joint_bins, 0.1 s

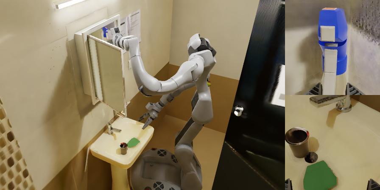R joints -99 -16 -21 -105 2 -27 1, 374 -62 47, 63 31 -71, 43 -90 0, 99. L joints -5 48 39 -113 -105 57 23, 622 -51 787, 64 -70 -31, -74 -68 0, 30. Camera 142 1563 1474, 11 -82 -56, -99 -14 0

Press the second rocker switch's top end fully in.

128 128 128 128 128 128 128 213 128 128 128 128 128 128 128 0
